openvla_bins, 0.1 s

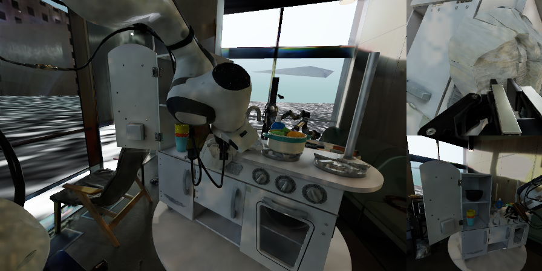R 73 53 598, 7 47 88, 11 -88 47, 17. Camera 660, 3 -97 -24

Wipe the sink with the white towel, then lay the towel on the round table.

128 128 128 128 128 128 0
